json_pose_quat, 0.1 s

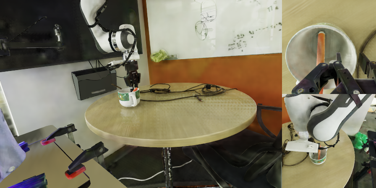R 628 202 75, -1 -1 -100, 97 23 -1, 38. Camera 49 -448 275, 67 70 -25, 70 -71 -11
{"arm": {"position": [0.628, 0.202, 0.075], "rotation": [0.000, -0.620, -0.784, 0.007], "gripper": 0.038}}

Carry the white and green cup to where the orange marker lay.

{"arm": {"position": [0.631, 0.204, 0.063], "rotation": [0.002, -0.634, -0.773, 0.003], "gripper": 0.000}}
